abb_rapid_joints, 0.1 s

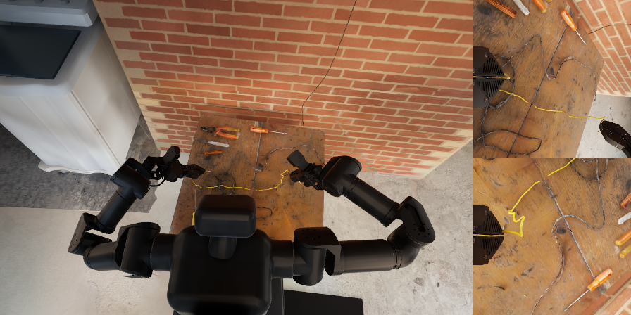R joints -51 -86 54 -134 -76 58 -1, 415 -272 165, 41 24 -88, 74 -65 17, 2. L joints -7 51 -4 -134 27 58 -50, 402 132 193, 30 -70 -65, -92 -40 1, 2. Camera -161 -43 1319, 49 2 -87, 4 -100 0
T_ROB_R: MoveAbsJ [-51.4,-85.6,54.1,-133.8,-76.4,58.1,-0.7], vmax, fine, tool0;
T_ROB_R: g_MoveTo 1.7;
T_ROB_L: MoveAbsJ [-6.5,51.3,-3.6,-134.1,26.8,58.2,-50.3], vmax, fine, tool0;
T_ROB_L: g_MoveTo 1.7;

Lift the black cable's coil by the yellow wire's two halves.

T_ROB_R: MoveAbsJ [-51.8,-82.1,53.7,-129.0,-82.6,60.7,-3.8], vmax, fine, tool0;
T_ROB_R: g_MoveTo 0.0;
T_ROB_L: MoveAbsJ [-8.8,48.5,-9.9,-134.9,24.8,59.2,-47.0], vmax, fine, tool0;
T_ROB_L: g_MoveTo 0.0;
